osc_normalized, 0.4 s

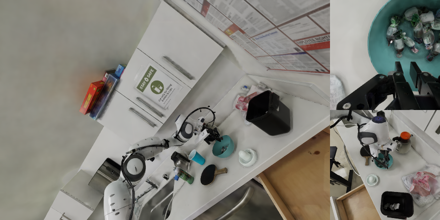R 761 -19 94, 14 -10 -98, -20 97 -13, 18. Camera 108 -664 597, 66 75 -7, 40 -43 -81

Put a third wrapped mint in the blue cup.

[0.001, -0.010, -0.005, -0.006, 0.001, -0.012, 0.57]
